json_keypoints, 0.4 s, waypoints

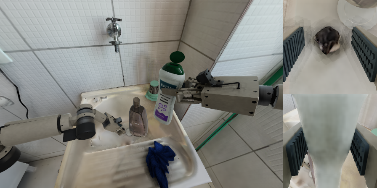R 612 -93 242, 59 70 -41, 76 -64 0, 34. L 666 123 -157, 20 -32 -93, -85 -53 0, 47. Base. Camera 377 -2 445, 71 0 -70, 0 -100 0
{"right": {"points": [541.6, -176.2, 291.6, 591.6, -75.2, 242.4, 632.7, -109.8, 242.4]}, "left": {"points": [642.6, 161.2, -46.0, 637.7, 105.5, -157.3, 694.3, 141.0, -157.5]}, "base": [0.0, 0.0, 0.000]}

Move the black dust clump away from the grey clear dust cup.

{"right": {"points": [541.4, -176.1, 291.6, 604.5, -86.0, 242.6, 619.8, -98.9, 242.6]}, "left": {"points": [642.8, 161.3, -51.5, 640.2, 107.0, -162.8, 692.3, 139.7, -162.9]}}
